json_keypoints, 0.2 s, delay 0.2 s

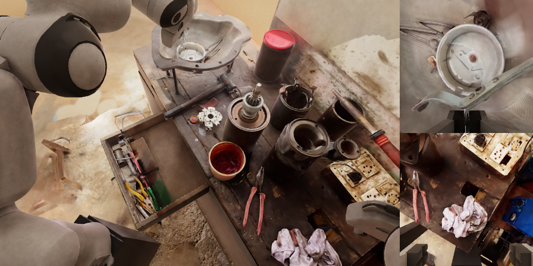R 328 -306 314, -2 0 -100, 1 -100 0, 78. L 771 416 215, 21 23 -95, -98 2 -21, 4. Camera 149 3 770, 43 22 -88, 47 -88 1
{"right": {"points": [330.8, -306.3, 434.3, 328.2, -257.2, 314.4, 328.8, -355.2, 314.3]}, "left": {"points": [746.5, 388.8, 328.9, 759.9, 416.5, 212.3, 782.9, 415.9, 217.2]}}

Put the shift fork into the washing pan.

{"left": {"points": [800.9, 406.8, 273.0, 820.0, 444.8, 160.4, 839.3, 444.8, 165.5]}}
